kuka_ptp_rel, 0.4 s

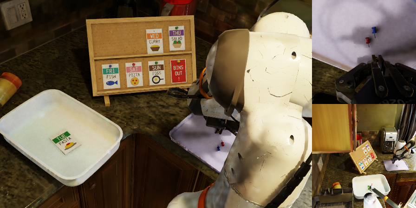R joints -25 1 11 -148 -2 160 1, 479 -113 35, 17 -4 -98, 22 98 0, 8. Camera -255 192 837, 73 -8 -68, -4 -100 8

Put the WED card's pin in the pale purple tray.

PTP_REL {A1 0.99, A2 -3.07, A3 0.58, A4 1.89, A5 1.62, A6 -4.73, A7 -1.04}
GRIP(21.1)
